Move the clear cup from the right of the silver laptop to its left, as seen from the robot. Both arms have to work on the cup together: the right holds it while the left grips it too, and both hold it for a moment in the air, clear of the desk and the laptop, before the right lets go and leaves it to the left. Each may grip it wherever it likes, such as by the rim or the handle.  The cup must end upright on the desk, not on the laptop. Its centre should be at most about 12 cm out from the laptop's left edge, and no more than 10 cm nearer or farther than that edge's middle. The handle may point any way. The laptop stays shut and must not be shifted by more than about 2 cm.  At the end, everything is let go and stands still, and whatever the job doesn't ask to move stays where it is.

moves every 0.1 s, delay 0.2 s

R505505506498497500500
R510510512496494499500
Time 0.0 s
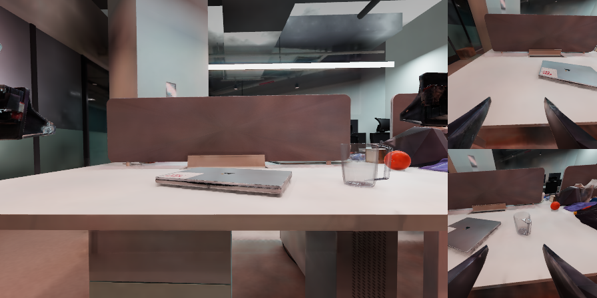C501 R579494322506512599600506494088 L427495324506518598600500494088

R512512519495489498488
R513510524495485498488
R507499517500488497493
R506495520501488495489
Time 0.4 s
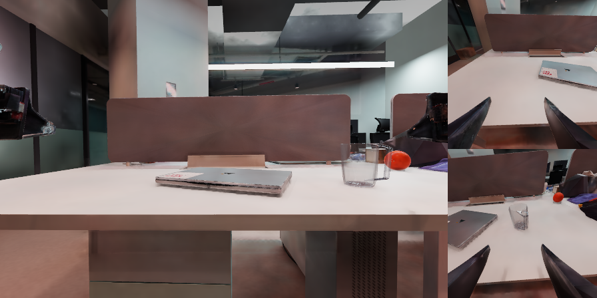C501 R585502327498526597600509500077 L427495324506518598600500494088

R510503525497487495490
R511506523497489496495
R507502521499489496491
R506502520498490496491
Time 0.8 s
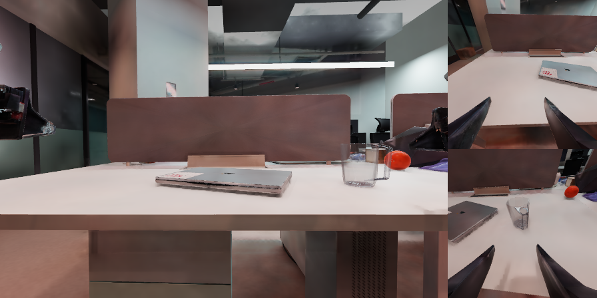C501 R589504335486531594599507512067 L427495324506518598600500494088

R505502518498491496495
R503504514497493497500
R500504508498495499500
R499502506499496499495
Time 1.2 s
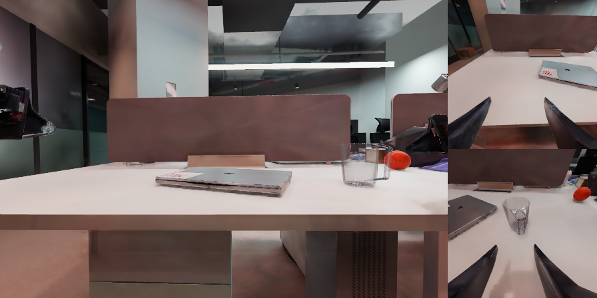C501 R592506342479535591598503521058 L427495324506518598600500494088

R499501507499495499495
R500500508499496499500
R499502507498496500500
R499502506498496500500
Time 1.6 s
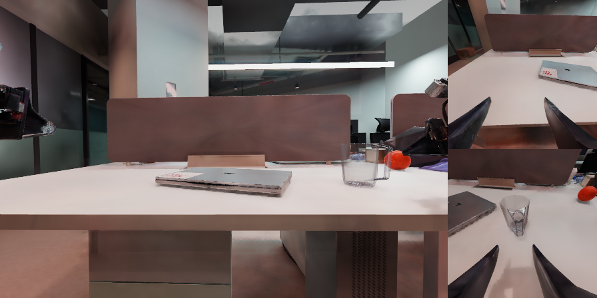C501 R593507345477537590597502524054 L427495324506518598600500494088

R498502506499496500500
R497501504499496500500
R497500502500497500500
R497498501
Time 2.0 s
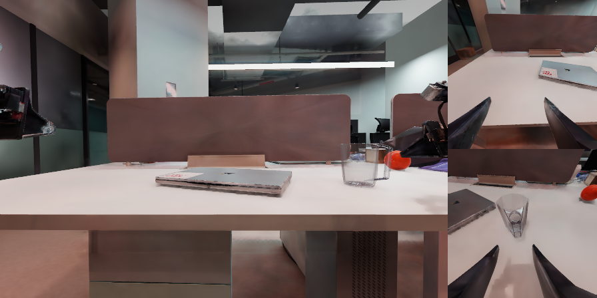C501 R594508347475539589596503526054 L427495324506518598600500494088

R497499500
R497498500
R497498500
R498499500
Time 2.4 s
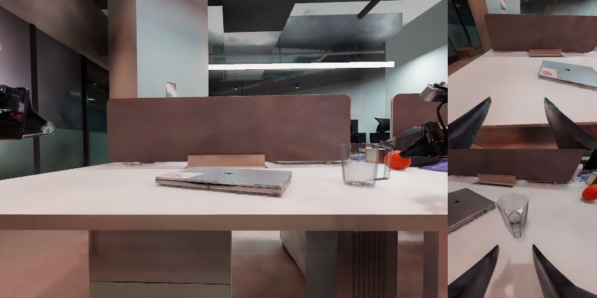C501 R594508347474539588596503527054 L427495324506518598600500494088

hold
hold
hold
hold
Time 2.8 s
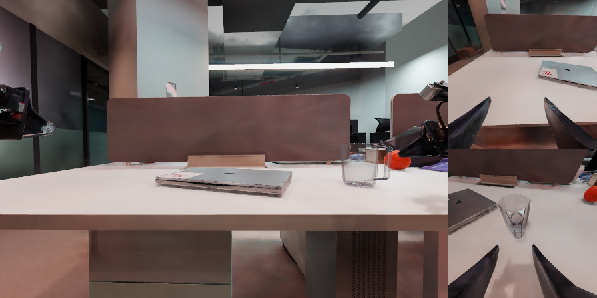C501 R594507347473538588596503528054 L427495324506518598600500494088

R497504512500497500500
R495507522500494500500
R496504519501495499500
R496503515
R495504515
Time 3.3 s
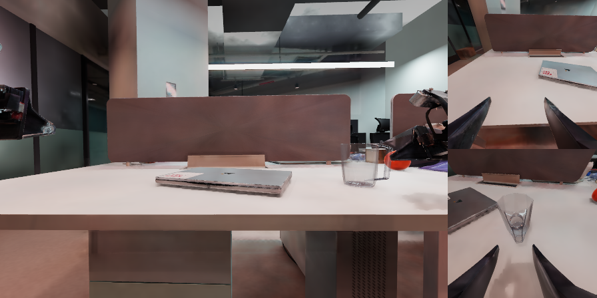C501 R592510352468539586594504533054 L427495324506518598600500494088

R496505515
R500503513
R501502510
R501502508500503500486
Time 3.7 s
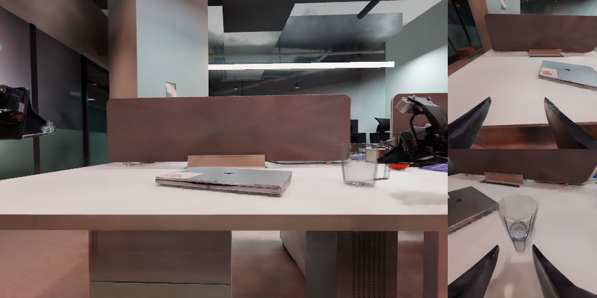C501 R590512357466539586593503536054 L427495324506518598600500494088

R501502508500503500486
R501502508500502500493
R501502508
R501502507
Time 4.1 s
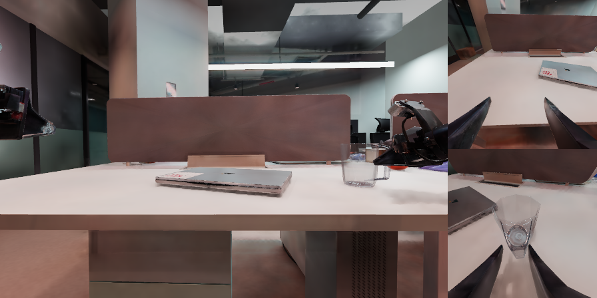C501 R589513360467539586594503535040 L427495324506518598600500494088

R502500505501502499460
R503499502501502499460
R503499501500502500476
R503499501500502500483
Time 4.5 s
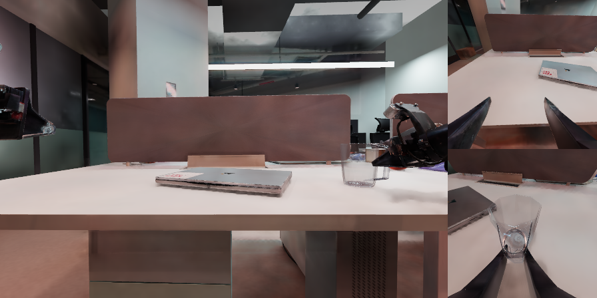C501 R589513361467539586594503535018 L427495324506518598600500494088

R502499501500502500483
R502500501500502500483
R502500501
hold
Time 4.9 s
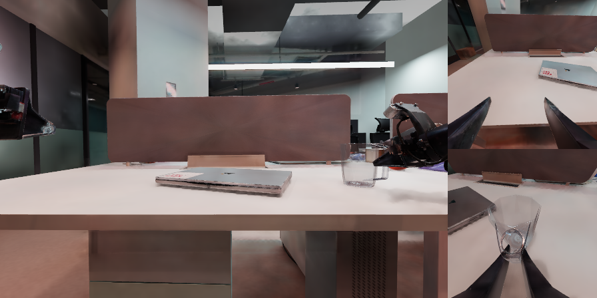C501 R589513362467539586594503534018 L427495324506518598600500494088

hold
hold
hold
R499488500 L506495505498502500500
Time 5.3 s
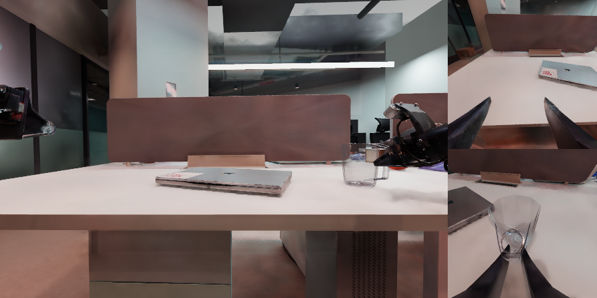C501 R589513362468539586594503533018 L427495324506518598600500494088

R498477500 L513491509495504500500
R490468500501496500490 L518481513495506501492
R483465500501494500490 L520477516495506501492
R482472499500494500490 L517481514496505501495
R474479498499492501490 L517483513496505501493
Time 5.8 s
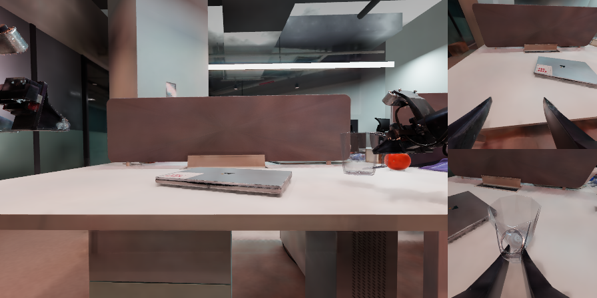C501 R587503362467539586594502534018 L434492328514529595599500486081

R467484497499489501490 L518483514494506501493
R462483498500488500490 L520482515493507501500
R461487498501488500490 L521485515492507502493
R459491498501487500490 L522487514492508502494
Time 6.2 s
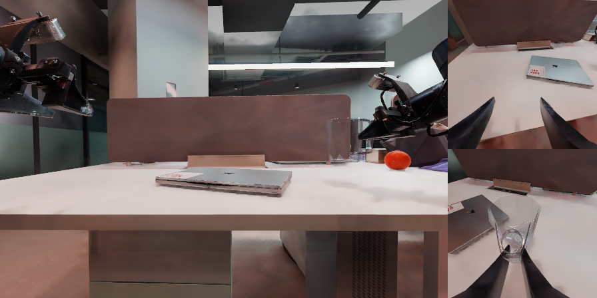C501 R577497361459540582590503544018 L440486333520536591598500479074

R460494498501487500490 L522488513492508502500
R459494498501487500490 L522487513492508503493
R459495498502487500490 L523488514492508503493
R459497498501487501490 L522489513492508503500
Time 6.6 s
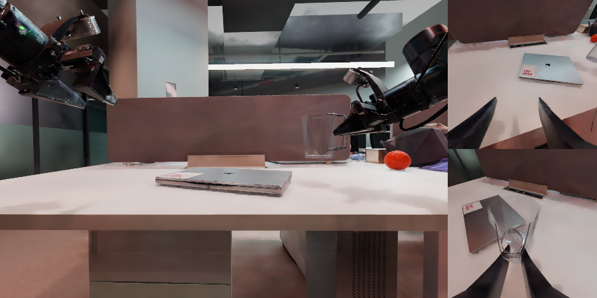C501 R562495361447540575583503556018 L448481339527547584595500469066

R460497499501487501490 L522490513492508504494
R459495499502487501490 L522490513492509504494
R459494499502487501490 L521491512492509504500
R458495498502487501490 L521493511492509504493
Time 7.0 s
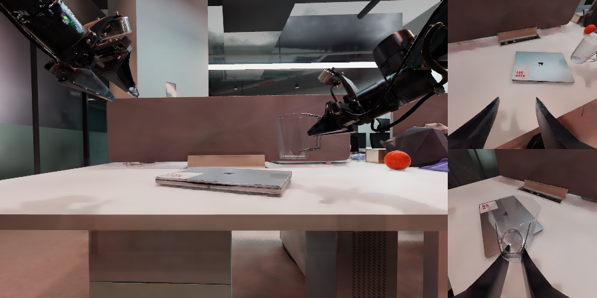C501 R547496360437540566573504568018 L456477346533556576592500460057

R459495498502487500490 L521494511492508504494
R459495498502487500490 L521494512493508504500
R459495498501487501490 L521495512493508505493
R459497497501487501490 L521497511492509505493
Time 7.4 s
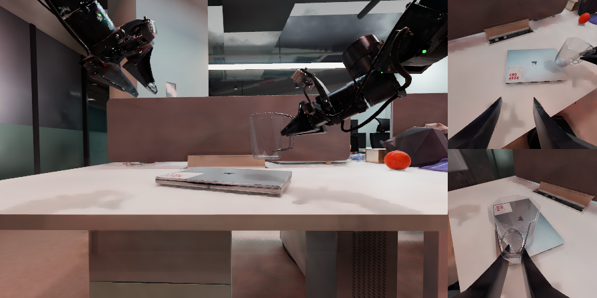C501 R532496360428540557563503578018 L464474351537565566588500452051

R460497496501487501490 L520498510492509505500
R462497497501487501490 L518500509493508505494
R467496497500489501490 L516501507494507504495
R473497497500490501490 L513501505495506504500
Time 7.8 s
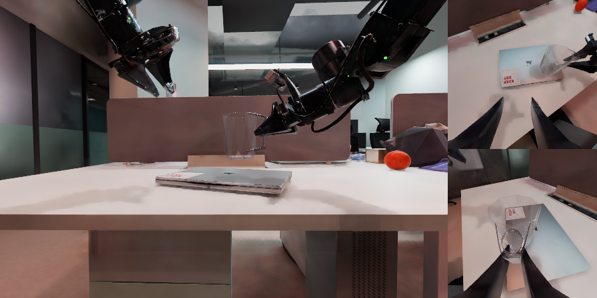C501 R517496360420540546551503586018 L471473357538573556583500444043

R478497496501492501490 L510501504496505503500
R485497497501494501490 L507500502497504502500
R487496497501494501490 L506501501498504501500
R488496498501494501490 L506500500498503501500
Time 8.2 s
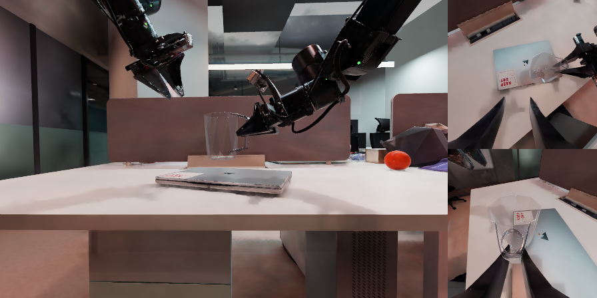C501 R509496360417540539544504590018 L475474360538578550579501439041

R488497497501494501490 L506500500498503501500
R489497496500495501490 L506500500498503501500
R489496497500495501490 L505500501498503501500
R489496497501495501490 L506500500499503501500
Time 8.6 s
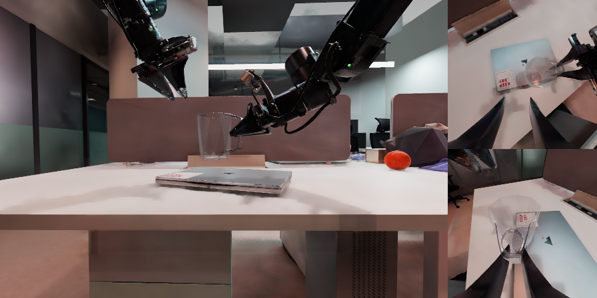C501 R506496360416540537541503591018 L476475361538579548578500437041

R490496497501495501490 L505500500
R493496497501496501490 L504499499
R495496498500497501490 L502498498
R497496498 L501498498
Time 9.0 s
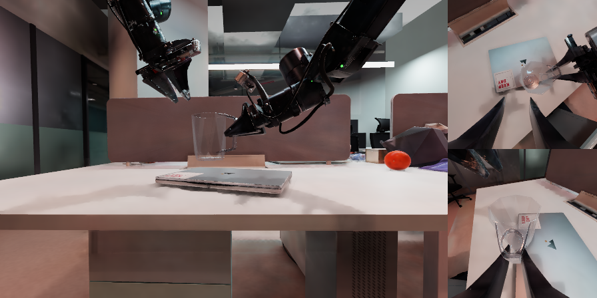C501 R503496360415540535539503592018 L478476362538580546577500436041

R497496498 L501498498
R497497497 L502498498
R497496497501497501490 L501498498
R498497498 L501498499
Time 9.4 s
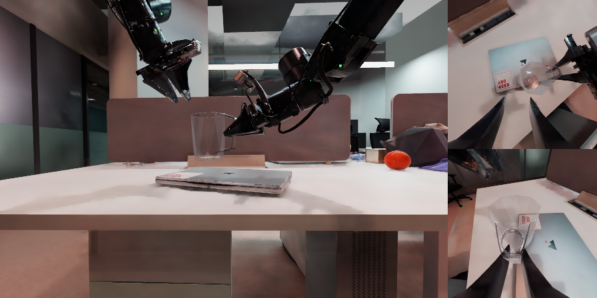C501 R503496360415540534539504592018 L478476362538580546577501436041

R499498499
hold
hold
hold
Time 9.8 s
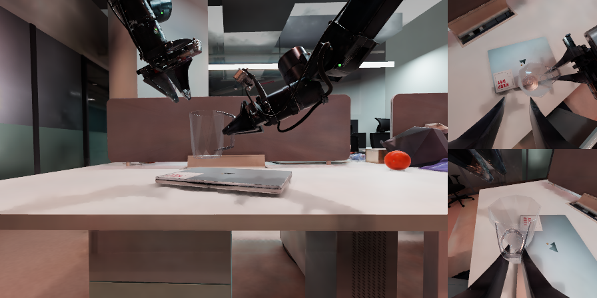C501 R503495359414539533537503593018 L478475362539580546576500435041

L508508509499505500500
L515515516499510500500
L517521518499511501500
L510514511500506501500
L508510509
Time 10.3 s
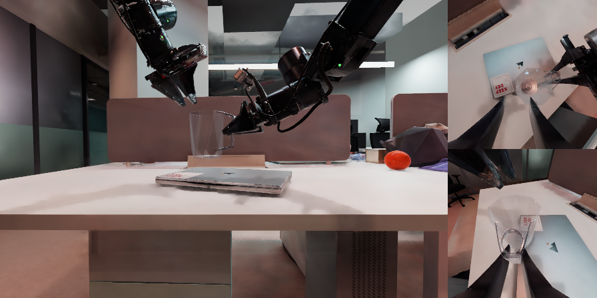C501 R503495359414539532536503593018 L482480366542581540570499428041

L508510509
L508513509
L506513507
L504511506
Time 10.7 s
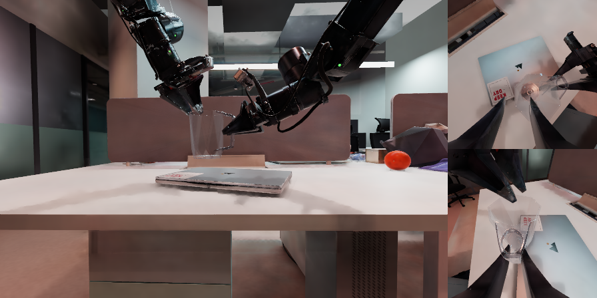C501 R503495359414539532536503593018 L485483368543580541568500427041

L504510505500500500487
L503510504500500500487
L504510504499499500493
L504510504
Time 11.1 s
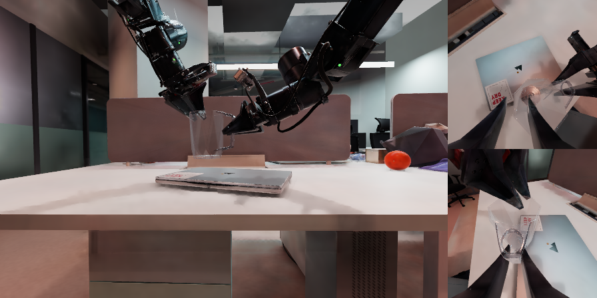C501 R503495359414539532536503593018 L486486370544580541568500426029

L504509504
L502504504501499500472
L500502503501499500472
L500502502500499500486
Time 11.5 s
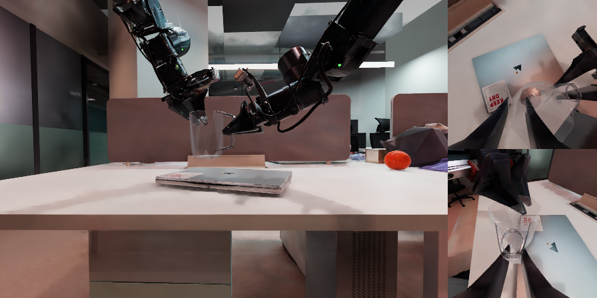C501 R503495359414539532536503593018 L488488371544580540567500426015

L501503499499501500494
L501503499499501500494
L501503499499501500494
L501503499
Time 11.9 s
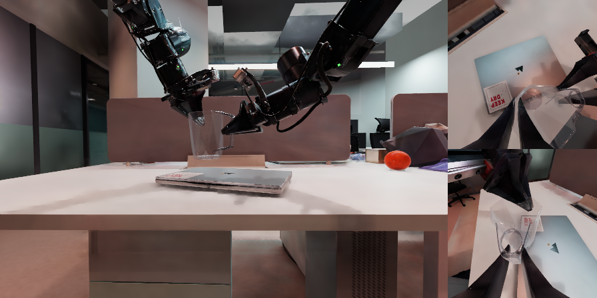C501 R502495359414539532536503593018 L487488372543580541569500428007

L501502499
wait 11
R500499500500500500527
R500499500500500500527
R500500500500500500521
R501503499 L499496505502498499494
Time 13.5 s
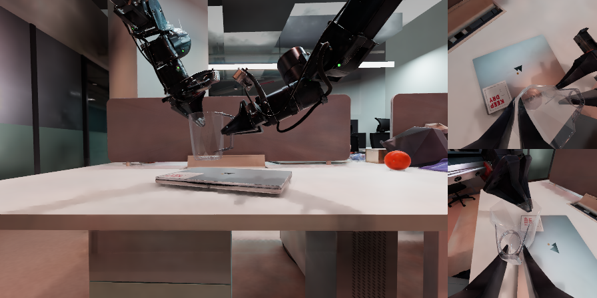C501 R502494359413538532536502593042 L488490370543582538567499426007

R501503499 L498496505502498499494
R500503498 L498496504
R500503498 L498497503
R513496494499501499500 L499498502
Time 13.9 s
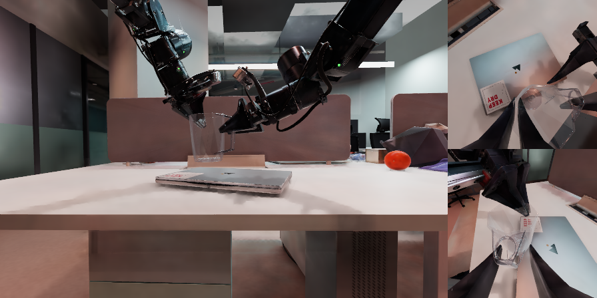C501 R502495359413538532536503593044 L488490371544581539567500426007

R526490489 L499498501
R523491490
R522492489500502500500 L492499505500496500494
R526493485500504500500 L485499510500493500494
